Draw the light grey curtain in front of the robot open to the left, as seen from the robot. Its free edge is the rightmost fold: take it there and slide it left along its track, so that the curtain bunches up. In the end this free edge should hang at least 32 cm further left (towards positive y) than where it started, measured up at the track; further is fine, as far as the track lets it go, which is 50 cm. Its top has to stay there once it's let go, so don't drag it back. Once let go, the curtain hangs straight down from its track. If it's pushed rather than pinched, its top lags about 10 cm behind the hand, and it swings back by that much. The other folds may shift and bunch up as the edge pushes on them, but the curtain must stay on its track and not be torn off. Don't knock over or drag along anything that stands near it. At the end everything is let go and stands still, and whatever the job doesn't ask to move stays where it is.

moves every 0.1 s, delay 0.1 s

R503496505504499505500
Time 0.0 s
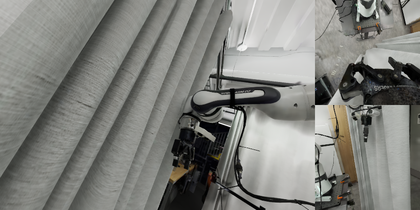C489 R539529378513598483427498432088e616446307

R505492509508498509500
R512484517512497515500
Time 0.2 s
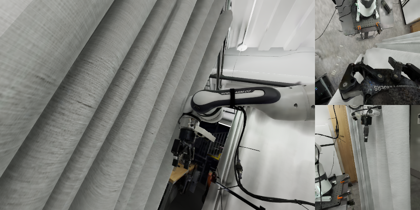C489 R538529380511598485427498432088e617446306

R520476521516496518500
R526471525518496520500
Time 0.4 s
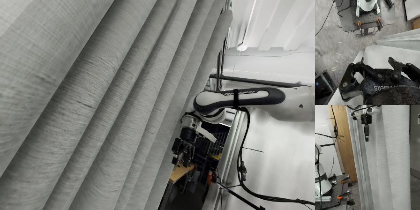C489 R539526383503600491428496431088e621446303

R529469525519495520500
R528470525519495520500
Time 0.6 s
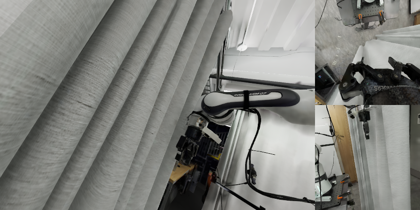C489 R542522388493600500429495429088e627447299

R526472525519495520500
R523473525519495520500
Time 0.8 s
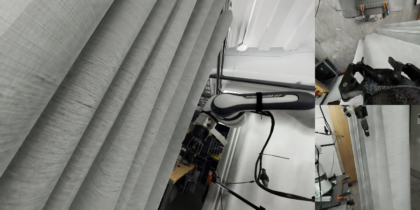C489 R545517392482598509431494428088e633449294

R522473526519495519500
R519472526519495519500
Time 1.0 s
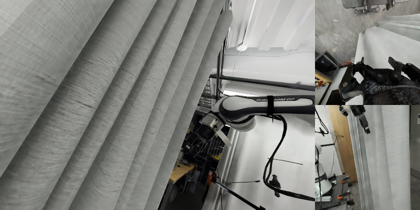C489 R547513397472595517433494426088e639451290

R517471526519495519500
R514470526518495520500
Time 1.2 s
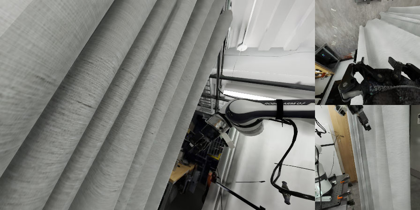C489 R550508402464590525435495424088e643453288

R511470525518495520500
R505469524517494521500
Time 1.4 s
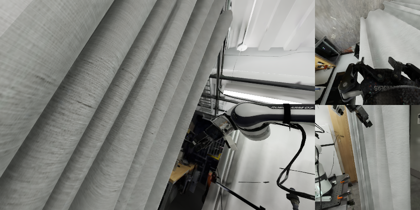C489 R552504408455583533436496423088e647455286

R501469523517494521500
R495469523517493521500
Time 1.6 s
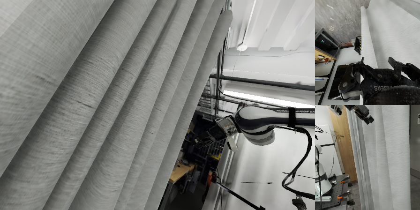C489 R553499412447575539438497422088e651457286

R492468524517493521500
R490473519516494519500
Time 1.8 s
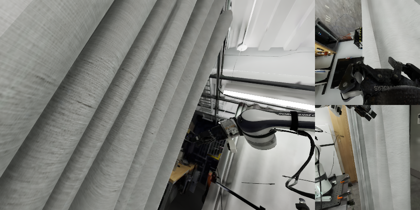C489 R552494417439565544440498420088e654458289

R490478515514495517500
R492486506510496512500
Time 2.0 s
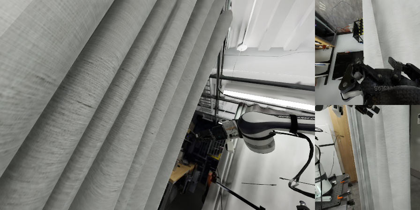C489 R551491420433557548442499419088e658460292

R496492500506497507500
R499494497504497504500
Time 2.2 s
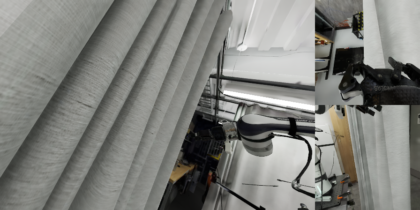C489 R550490421430552548443499418088e660460295

R500495497503498503500
R501495497502498502500
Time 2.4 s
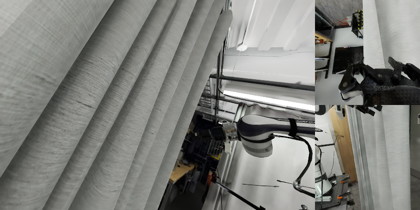C489 R550490421430552549443500418088e660461295

R500496497502498502500
R500497498
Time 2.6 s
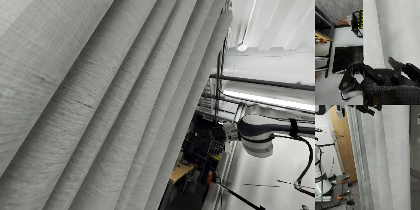C489 R550489421429551549444500417088e661461295

R500498498
hold
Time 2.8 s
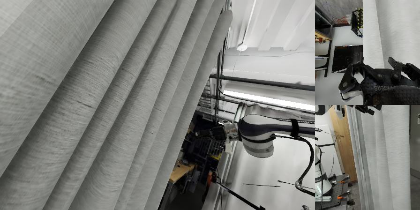C489 R550489421428550548444500417088e662462295

hold
hold
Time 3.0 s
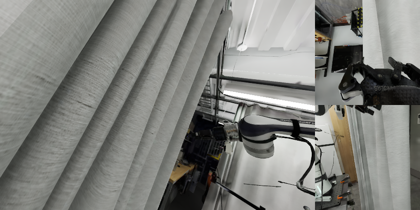C489 R550489420428549548445500417088e662462295

hold
hold
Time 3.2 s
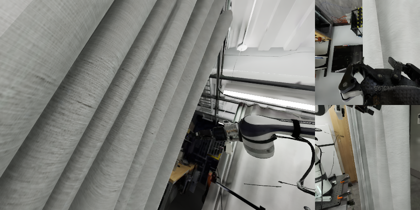C489 R550489420428549548445500417088e662462295

R490500507
R481500512
R472501519500501499489
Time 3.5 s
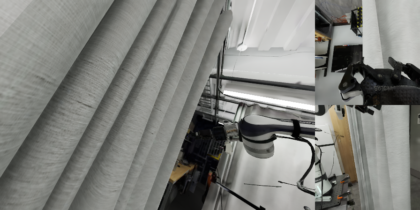C489 R548489420427549548445500417088e662462296

R467502525499501499489
R470501527499501498460
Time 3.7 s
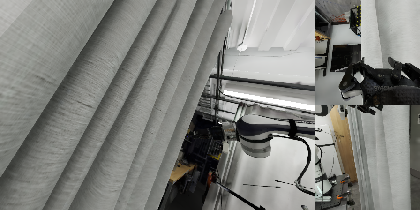C489 R544489421426548548445499416077e661460300

R475500526499502497469
R483499522500502497460
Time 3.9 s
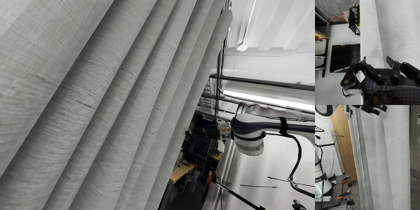C489 R540489424426548547446499416067e658458304

R489498518500502498460
R493498514500502498460
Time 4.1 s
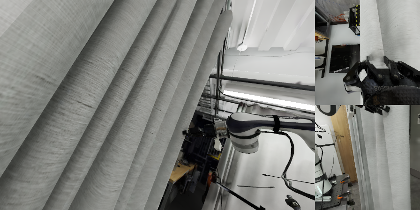C489 R538489426427549548445499416049e656457306

R495498511500501499460
R496498510500501499461
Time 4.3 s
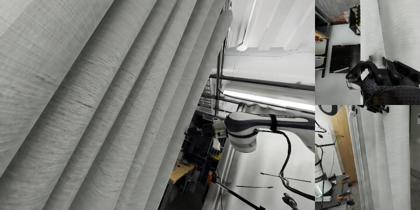C489 R537489427427549548445499417031e655456306

R496498509500501499470
R492498498500501499479
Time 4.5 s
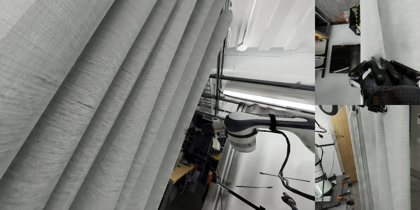C489 R538489427427549548445499417014e655456307

R485498484500501498487
R479497471499501499492
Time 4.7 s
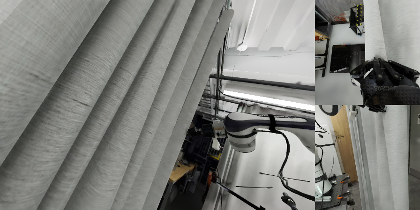C489 R536490426427549548445500416007e654456306

R477496462499502499494
R477495457498503500494
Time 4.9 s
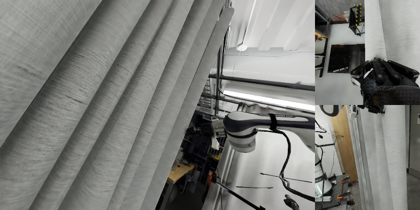C489 R533490421427550547446502416007e653455304

R483495465498503501494
R485495464498503501494
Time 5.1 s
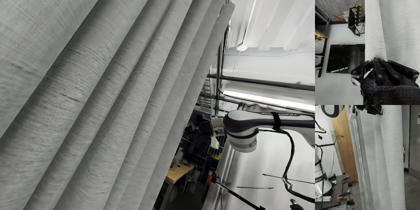C489 R529490415428550547446502416006e652455301

R486495462498503502494
R484494457498503502494
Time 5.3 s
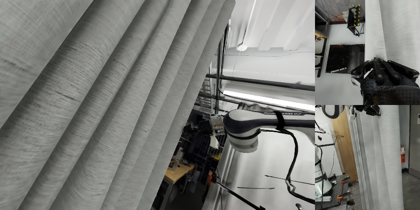C489 R526491411428550547446502416006e651455299

R487494463498503502494
R487494462498503502495
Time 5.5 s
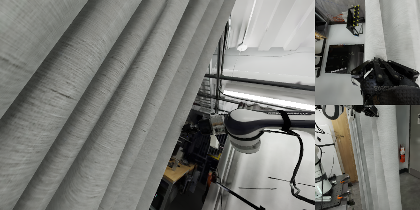C489 R523491404428550547446502416006e651455296

R486493461498503502494
R484493457498503502494
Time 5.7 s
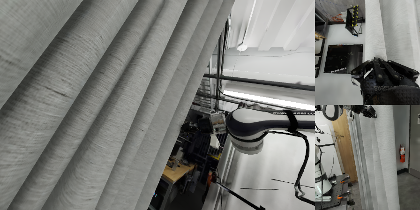C489 R521491399428550547447502415006e651456293

R487493465499503502495
R487493464499503502495
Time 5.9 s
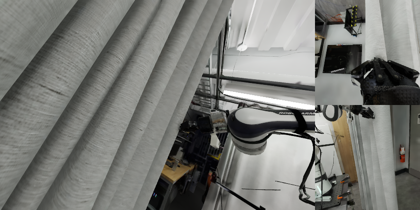C489 R518491393427550547447502415006e651456290

R486493463499504502495
R484493459499504502495
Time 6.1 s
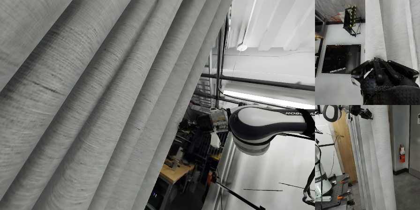C489 R516491388427551546447502415006e650457287

R487493467499504502495
R487493466499504502495
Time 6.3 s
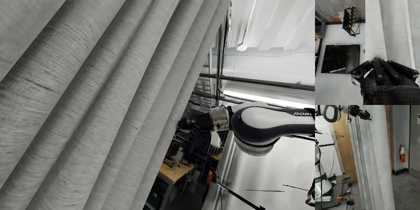C489 R512491382427551547447502415006e650457284

R486493465499504502495
R484493461498504502495
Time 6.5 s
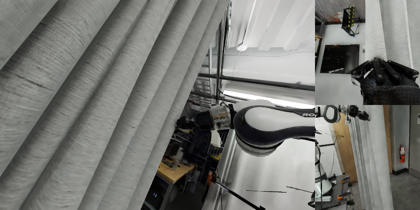C489 R510491377427550547447502415006e649458282

R487493468498504502495
R487493467498504502495
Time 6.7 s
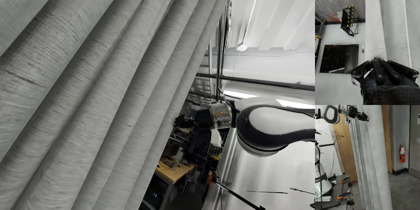C489 R507491371427550547447502415006e649459279

R486493465498504502495
R484493460498504502495
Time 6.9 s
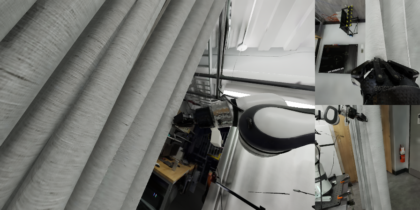C489 R505491366427550547447502415006e648459277

R487493467498504501495
R487493467498504501495
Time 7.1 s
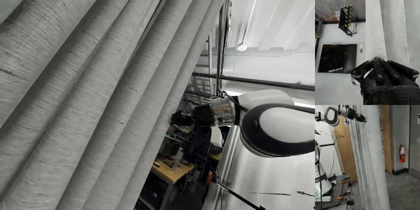C489 R502491360426550546448502415006e648460275

R488493469498505501495
R487492470498505501495
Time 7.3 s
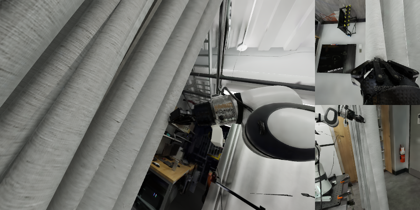C489 R500491355426549546448502415006e647461272

R487492473498505501495
R488492478498504501495
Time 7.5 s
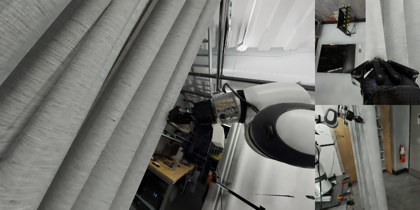C489 R498491350426549547447502415006e647462270

R490491483498504500495
R491491486498504500495
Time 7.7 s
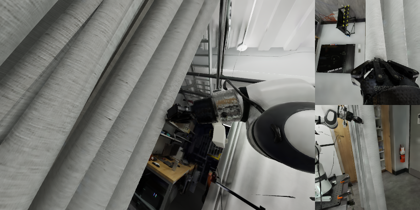C489 R497491347426549546447501415006e647463269

R492491489498504500495
R493491491498504500495
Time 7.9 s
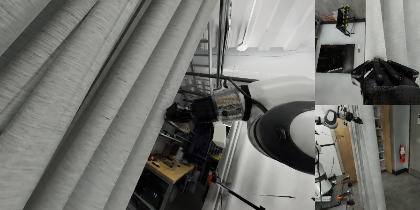C489 R496491345426549546447502415006e646463268

R493491492498504500495
R493491492498504501495
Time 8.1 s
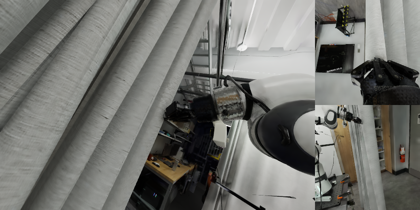C489 R495491344426549546448502415006e646463268

R492492491498505501495
R493492493498505501495
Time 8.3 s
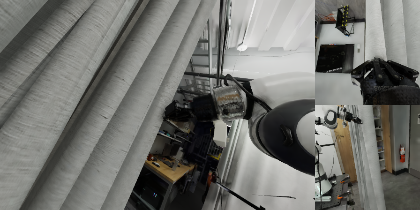C489 R494491342426549546448502415006e646464267

R495492496498505500495
R496492498498504500495
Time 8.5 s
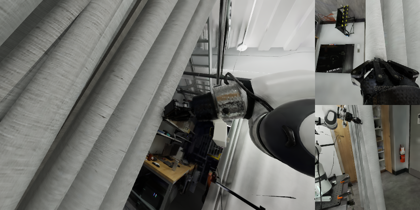C489 R494491341426549547447502415006e646464266

R497491500498504500495
R497491500498504500495
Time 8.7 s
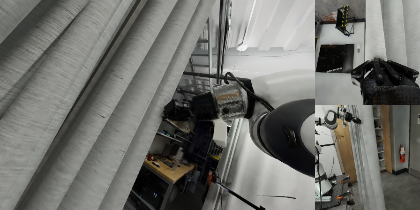C489 R494491341427549547447502415006e646464266

R497491500498504500495
R497492500498504501495
